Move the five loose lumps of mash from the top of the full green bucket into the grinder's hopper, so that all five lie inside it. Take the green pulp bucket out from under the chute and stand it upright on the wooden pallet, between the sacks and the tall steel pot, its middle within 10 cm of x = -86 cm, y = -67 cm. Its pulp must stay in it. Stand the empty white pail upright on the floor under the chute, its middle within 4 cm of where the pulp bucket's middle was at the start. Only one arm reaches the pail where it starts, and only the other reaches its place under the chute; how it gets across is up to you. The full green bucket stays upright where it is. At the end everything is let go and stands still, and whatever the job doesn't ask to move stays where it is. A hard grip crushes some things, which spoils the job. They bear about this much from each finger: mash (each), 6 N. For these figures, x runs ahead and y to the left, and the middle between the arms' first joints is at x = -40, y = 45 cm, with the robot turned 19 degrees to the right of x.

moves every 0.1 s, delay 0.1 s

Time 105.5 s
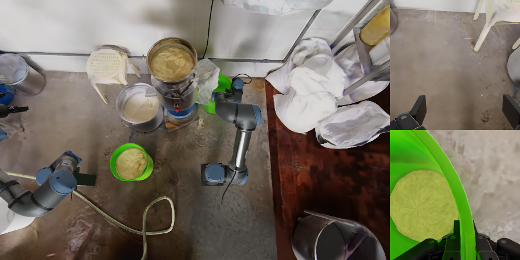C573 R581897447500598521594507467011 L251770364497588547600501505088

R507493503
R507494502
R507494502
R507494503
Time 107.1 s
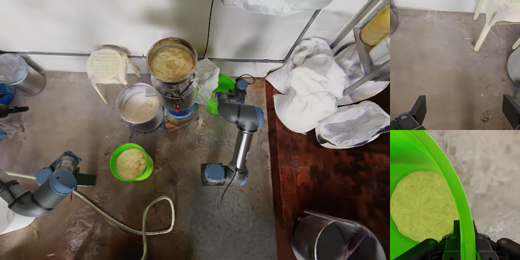C573 R587897446500598521594507467011 L251770364497588547600501505088

R506493503
R507493503
R507493503
R507493503
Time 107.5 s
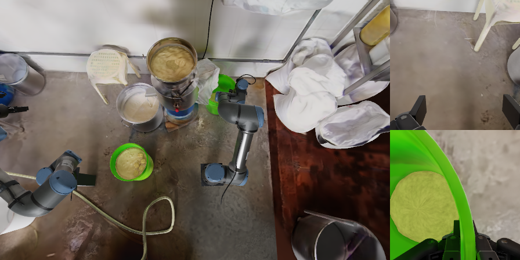C573 R589897445500598520594507467011 L251770364497588547600501505088

R507493503
R507492503
R507492503
R506492504
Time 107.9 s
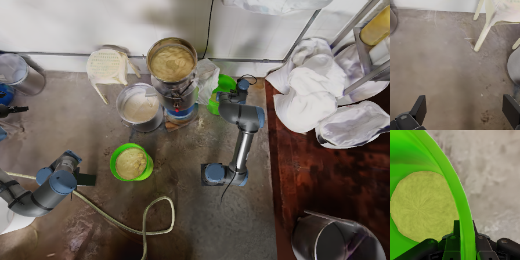C573 R590896445500598520594507466011 L251770364497588547600501505088

R506493504
R507493503
R507493503
R507493503501500499490
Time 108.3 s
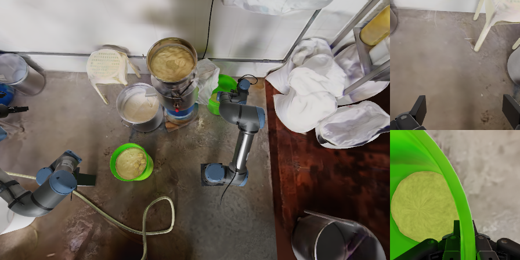C573 R592896445500598520594507466011 L251770364497588547600501505088

R506493503
R507493503
R506493503
R506493503
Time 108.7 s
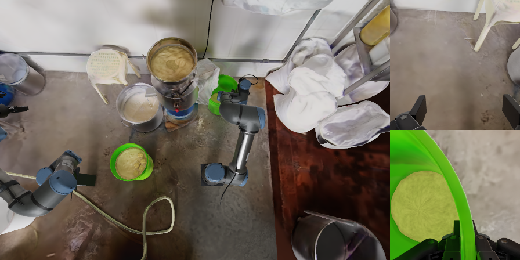C573 R593896444501598520594506467011 L251770364497588547600501505088

R505493503
R505493503
R505493504
R505493504
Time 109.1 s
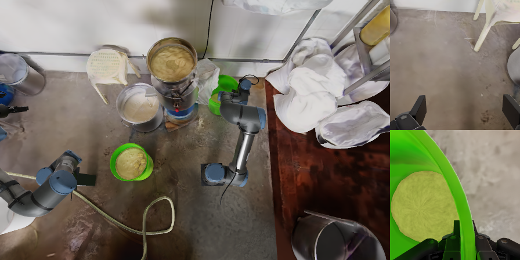C573 R594895444501598520594506467011 L251770364497588547600501505088

R505493504
R504494503
R504494503
R505493503
R505493503
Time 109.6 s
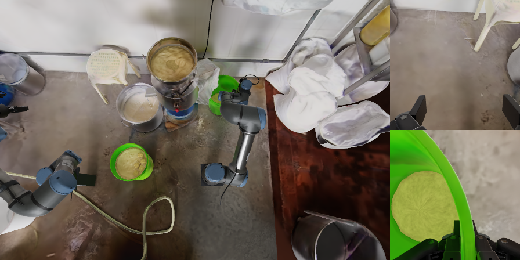C573 R595895444501598520594506467011 L251770364497588547600501505088

R505493504
R504493504
R505493504
R505494503
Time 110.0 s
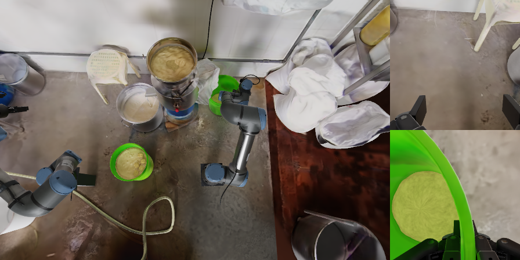C573 R596895444501598520594506467011 L251770364497588547600501505088

R505493503501500499490
R504493504
R503493504
R502494504
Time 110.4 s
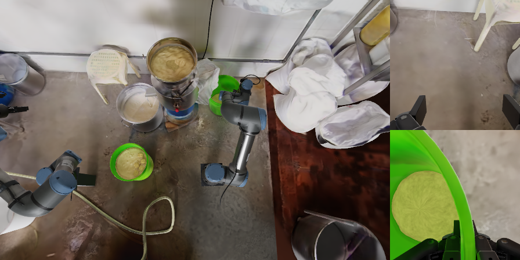C573 R597895444501598520594506467011 L251770364497588547600501505088

R502494504
R502494504
R502494504
R502494504
R502494504
R502494504
R503494504
R504493504
R505493504
R506492503
R506492503
R507491503501500498490
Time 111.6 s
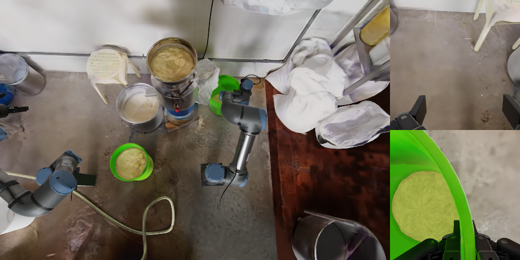C573 R597895444501598519594505467011 L251770364497588547600501505088

R507492503
R507491503
R507492503
R507491503
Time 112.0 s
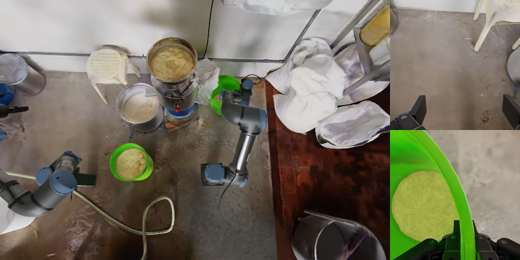C573 R599894443502598519594504467011 L251770364497588547600501505088

R507491504
R507491504
R507491504
R507491503
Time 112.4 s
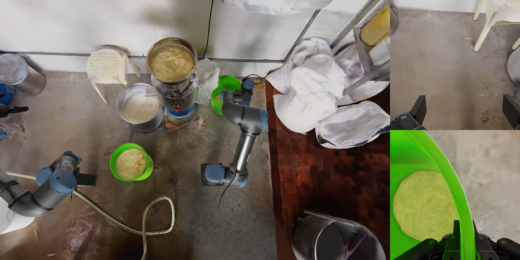C573 R601893443502598519594504467012 L251770364497588547600501505088

R507491503502500499490
R507491503
R507491504501500498490
R507492503
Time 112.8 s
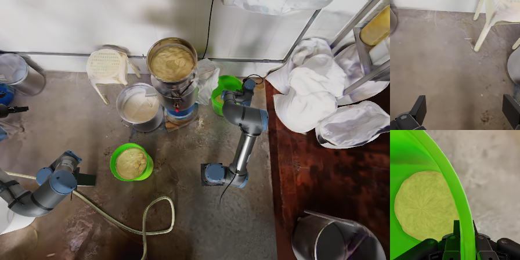C573 R602893442503598519594504467012 L251770364497588547600501505088

R507492503
R507492503
R507491503
R507491503
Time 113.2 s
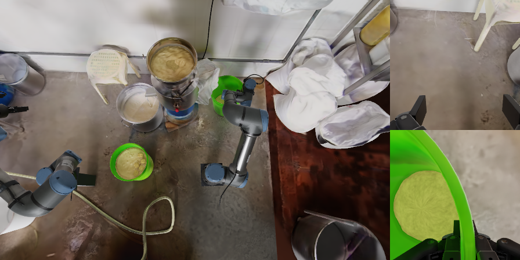C573 R604892442504598518594503467012 L251770364497588547600501505088

R507491504
R507491504
R507491504502501499490
R507491503
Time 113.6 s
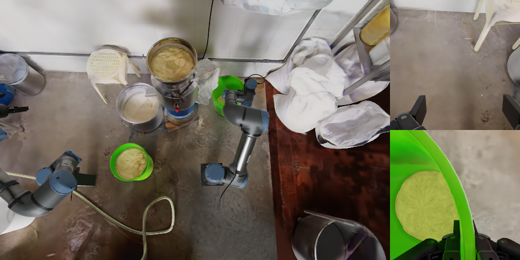C573 R606891442504598518594503467012 L251770364497588547600501505088

R508491503
R508492503501500498490
R507492503
R507492503
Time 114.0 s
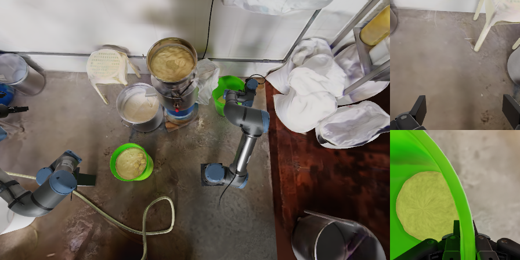C573 R607891441505598518594502467012 L251770364497588547600501505088

R507492503
R508491503
R508491503
R508491503
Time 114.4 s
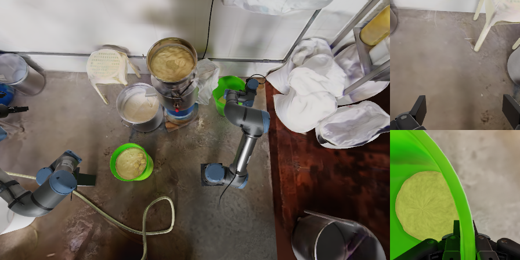C573 R609891441505598518594501467012 L251770364497588547600501505088

R507491503
R507491504
R507492504
R508492504
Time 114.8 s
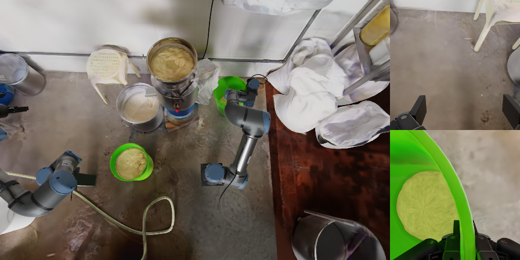C573 R611890441505598518594501467012 L251770364497588547600501505088

R508492503
R507492502501500499490
R507493503
R507492503
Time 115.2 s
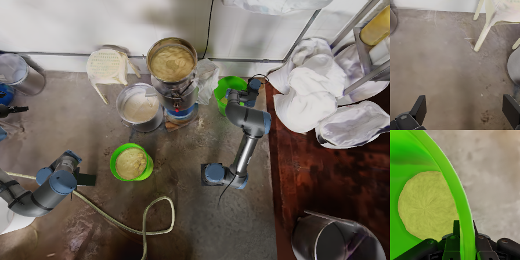C573 R612890440505598518594501467012 L251770364497588547600501505088

R508492503
R507493502501500498490
R508492503
R508492503
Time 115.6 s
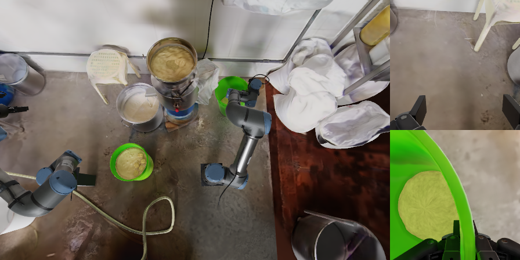C573 R614889440506598518594500467012 L251770364497588547600501505088

R508492503
R508492503
R508492503
R507492503
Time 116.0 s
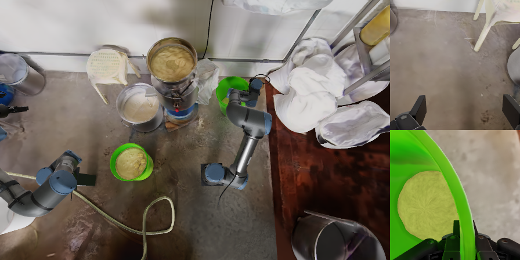C573 R616889439507598517594499467012 L251770364497588547600501505088

R507492503
R508492503
R508492503
R508493503
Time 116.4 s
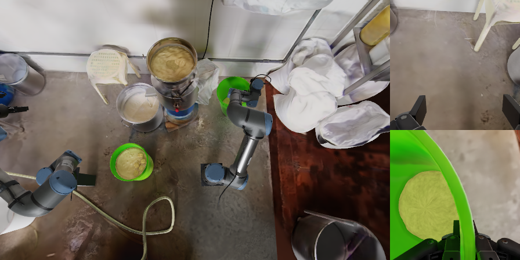C573 R618888439507598518594499467012 L251770364497588547600501505088

R508493503
R508493503
R508493503
R507494502501501499490
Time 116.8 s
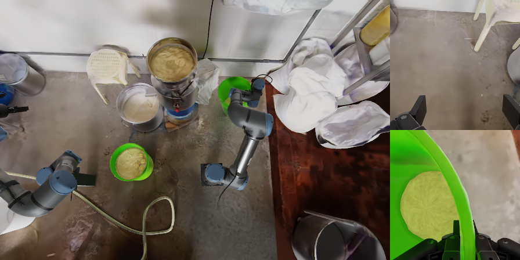C573 R620888439507598518594499467012 L251770364497588547600501505088

R508494502
R508494502
R508494502
R508494502
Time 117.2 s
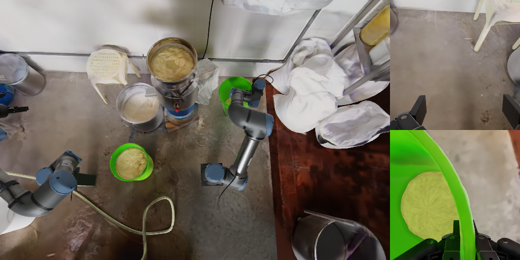C573 R621887438508598517594499467012 L251770364497588547600501505088

R507495502
R508494502501500499490
R506495503
R506495503
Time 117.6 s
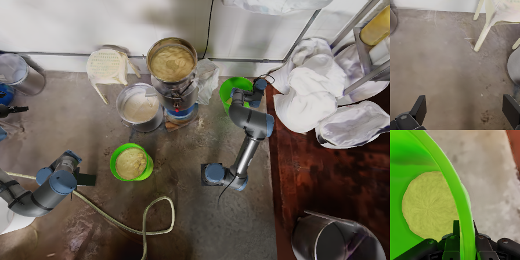C573 R623887438508598517594498467012 L251770364497588547600501505088

R506495503
R506495502
R504496503
R504495503501500499490
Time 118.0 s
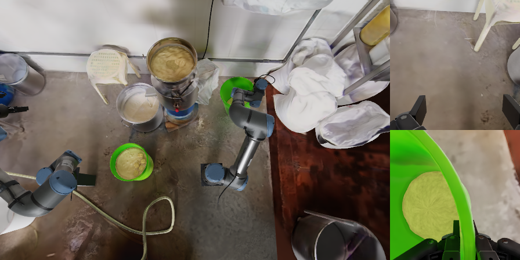C573 R624886438508598517594498467012 L251770364497588547600501505088

R504494503
R505493503501500498490
R505492503
R506491503
R505491503
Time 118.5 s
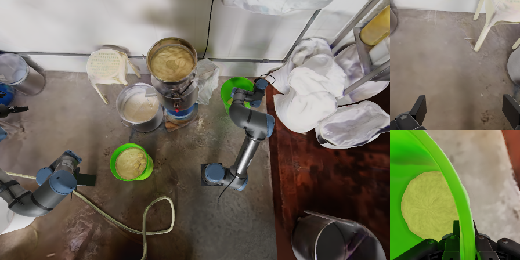C573 R625886437509598517594497467012 L251770364497588547600501505088

R505490504501500498490
R504490504
R504490505
R504491504
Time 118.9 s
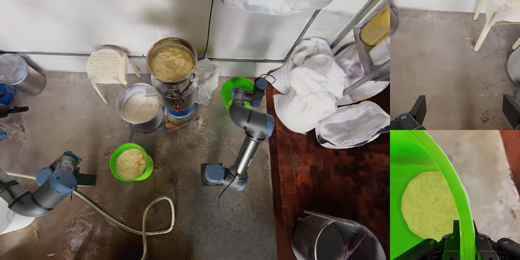C573 R626886437510598516594496467012 L251770364497588547600501505088

R503492504
R503492504
R503492504
R503492504
R503492504
R503492504
R503492504
R503492504
R501492505
R500491505
R498490506501500498490
R497490506501500497490
R495489506500500496490
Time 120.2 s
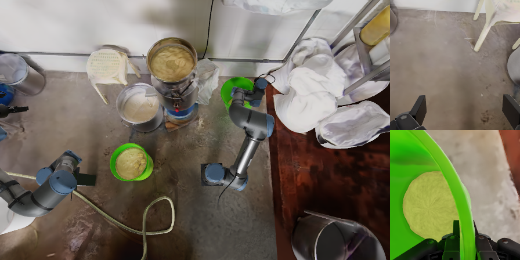C573 R625885438511598516594494467012 L251770364497588547600501505088

R493490506500500496490
R491489507500500495490
R490489507500501495490
R488489508500501495490
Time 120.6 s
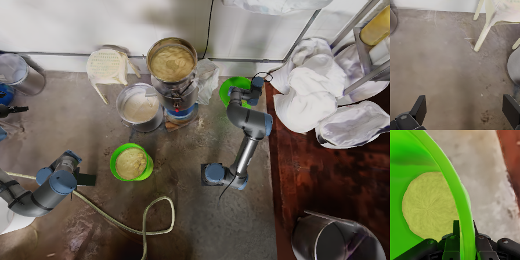C573 R622883439516598515594489467012 L251770364497588547600501505088

R487489508500500495490
R487489508499500495490
R487489507499500495490
R487490507499500495490
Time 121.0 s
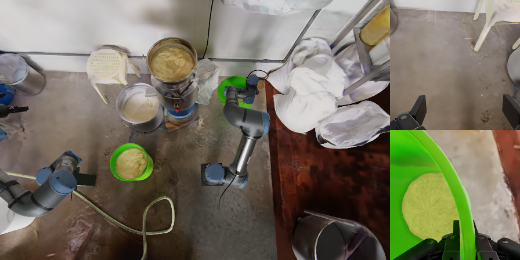C573 R618881441521597513593484467012 L251770364497588547600501505088

R486490507500500495490
R486490508499500495490
R486491507499500495490
R486491508499500495490
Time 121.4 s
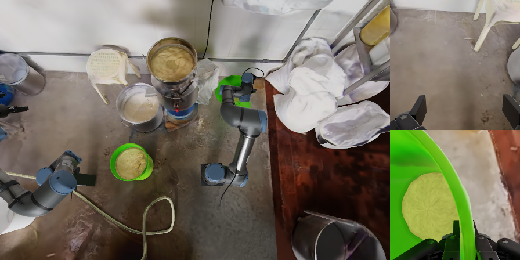C573 R612878443528595511592477468012 L251770364497588547600501505088

R486491507500500495490
R486491507499500495490
R487491507499500495490
R489491507499500496490
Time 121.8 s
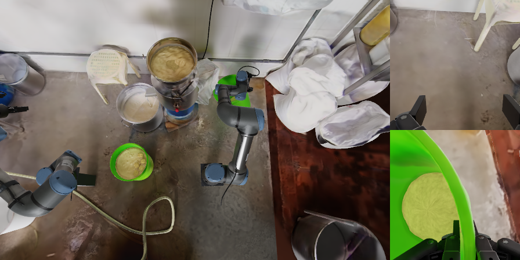C573 R608877444533594509590471469012 L251770364497588547600501505088

R491491506500500497490
R493492506
R494492505501500498490
R496492505
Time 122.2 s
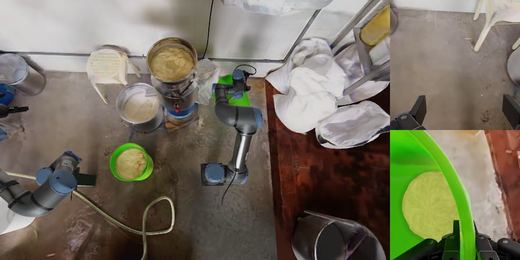C573 R604876445536593507590468469012 L251770364497588547600501505088

R496492505501500498490
R499491505
R500490504
R501489504
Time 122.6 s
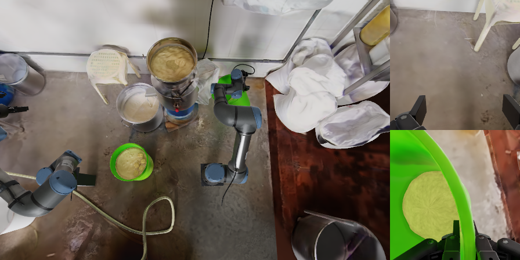C573 R603876446537593507589466470012 L251770364497588547600501505088

R502487504
R502485504
R503484504
R504483504
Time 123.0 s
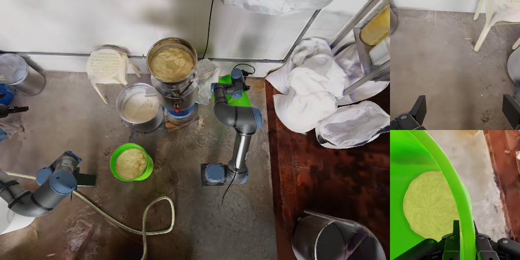C573 R603874445537593506589466470012 L251770364497588547600501505088

R505483503
R506482502
R506482502
R507483501
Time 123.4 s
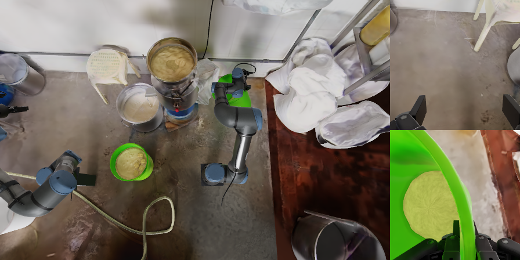C573 R604871445537593507589466470012 L251770364497588547600501505088

R507484500
R507484500
R507484500
R507484500
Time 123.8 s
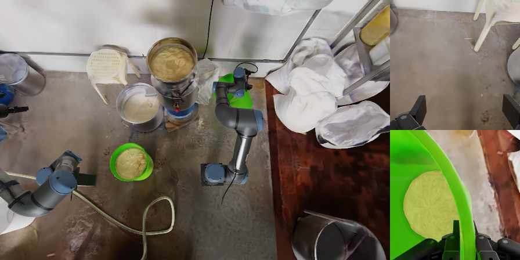C573 R606868444537593507589466470012 L251770364497588547600501505088

R507483500
R507483499
R507484499
R507484499
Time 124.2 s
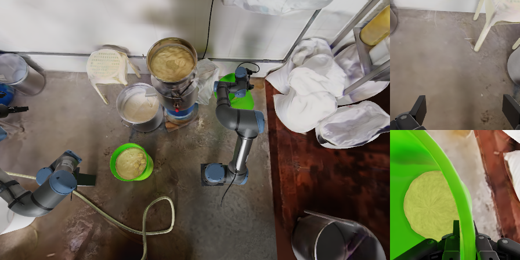C573 R608865442537593507589466470012 L251770364497588547600501505088

R507484500
R507484500
R507485500
R506485501
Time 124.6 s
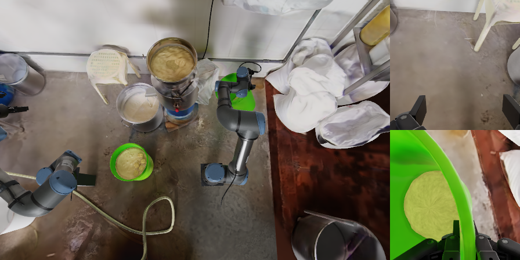C573 R610862441537593507589466470012 L251770364497588547600501505088

R505486501
R504487501
R504488502
R502490503
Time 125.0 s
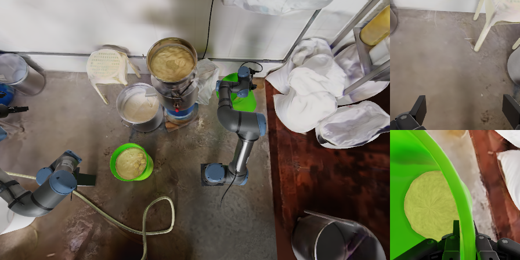C573 R611860440537593507589466470012 L251770364497588547600501505088

R502492503
R501492503
R501492504
R501492504
R501492504
R501492504
R501492504
R502492503
R502492502
R503491500
R504491499
R505491498
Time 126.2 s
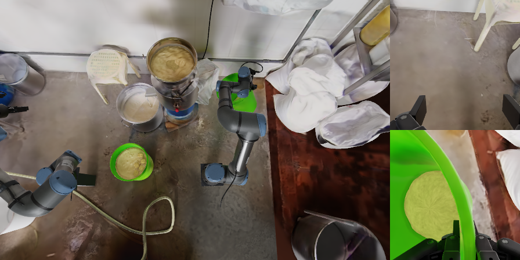C573 R612860439537593507589466470012 L251770364497588547600501505088

R505491497
R505491495
R506490495
R506491494
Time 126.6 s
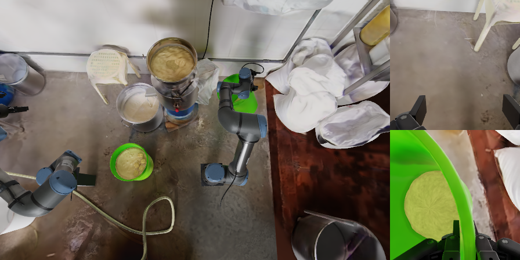C573 R613860437537593507589466470012 L251770364497588547600501505088

R507491494
R506491493
R507491494
R506490494
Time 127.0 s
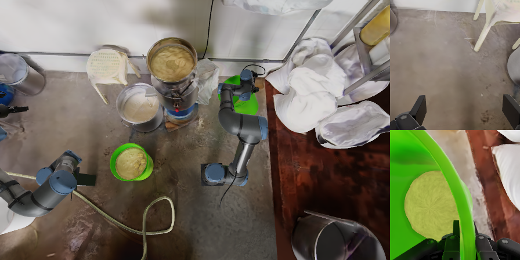C573 R615859433537593507589466470012 L251770364497588547600501505088

R507491494
R506491494
R507491494
R506491494
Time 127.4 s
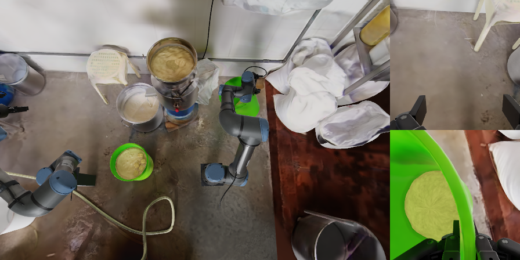C573 R617859430537593507589466470012 L251770364497588547600501505088

R506491494
R506491494
R507491494
R507491494
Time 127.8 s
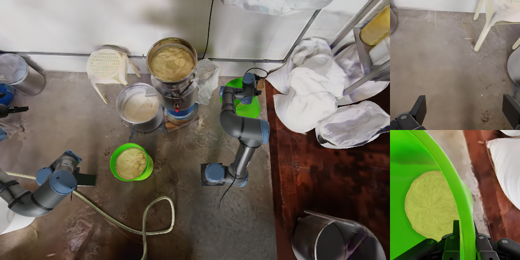C573 R619858426537593507589466470012 L251770364497588547600501505088

R507491494
R506491494
R507491494
R506491494
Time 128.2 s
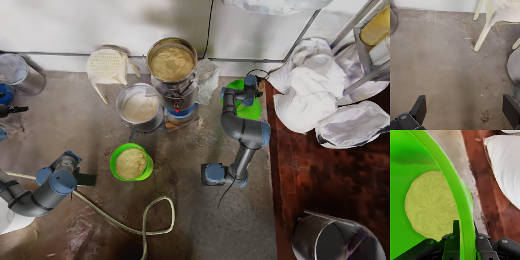C573 R620858423537593507589466470012 L251770364497588547600501505088

R507491493
R506491493
R507492493
R506492494
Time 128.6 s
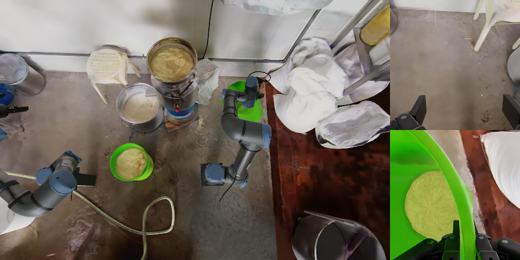C573 R622857419537593507589467470012 L251770364497588547600501505088

R506492495
R506491495
R506491495
R507491494
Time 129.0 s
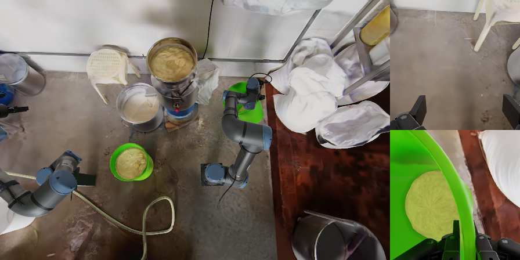C573 R623857416537593507589467470012 L251770364497588547600501505088

R507492494
R507492493
R507492493
R506492493
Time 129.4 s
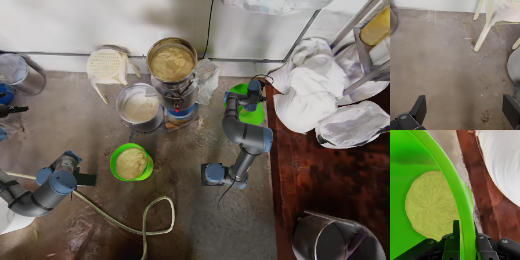C573 R625856412537593507589467470012 L251770364497588547600501505088

R507492494
R506491494
R507491494
R507491493
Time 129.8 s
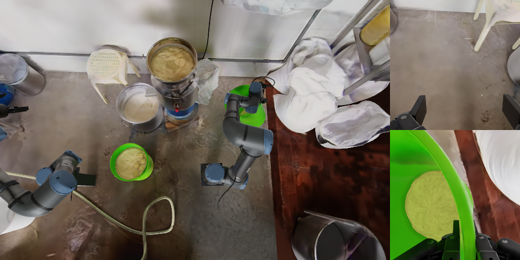C573 R627856409537593507589467470012 L251770364497588547600501505088

R507492494
R506492494
R506492495
R507492494
